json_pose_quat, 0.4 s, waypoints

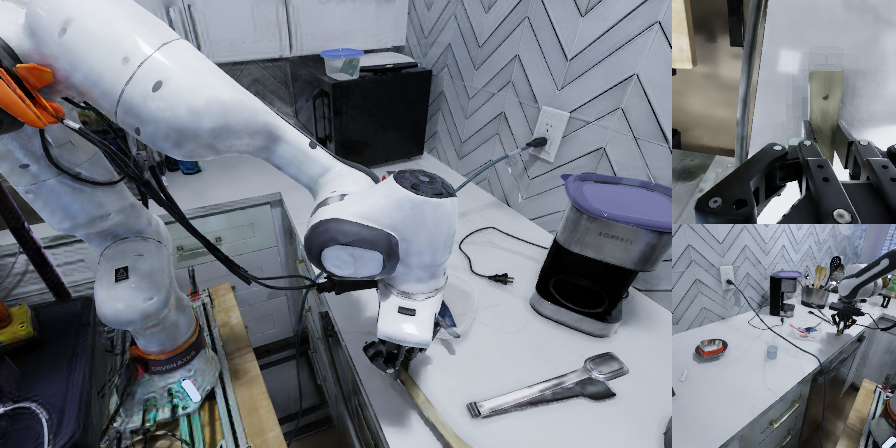R 343 -302 33, -3 -1 -100, 100 2 -3, 22. Camera 125 -547 544, 35 75 -56, 89 -45 -4
{"arm": {"position": [0.343, -0.302, 0.033], "rotation": [0.008, -0.698, -0.716, 0.012], "gripper": 0.022}}

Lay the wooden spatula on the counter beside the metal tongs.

{"arm": {"position": [0.348, -0.305, 0.016], "rotation": [0.000, -0.692, -0.722, 0.001], "gripper": 0.000}}
